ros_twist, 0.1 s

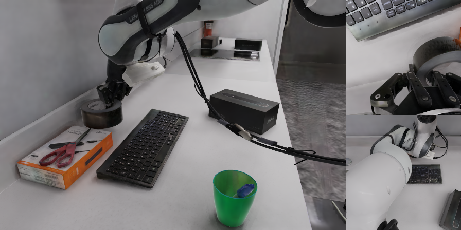R 777 -329 68, 32 -11 -94, 34 94 0, 26. Camera 400 334 380, 24 -87 -42, -96 -27 0

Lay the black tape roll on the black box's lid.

twist: {linear: {x: -0.006, y: 0.007, z: -0.024}, angular: {x: 0.00, y: 0.00, z: 0.00}}
gripper: {position: 0.000}
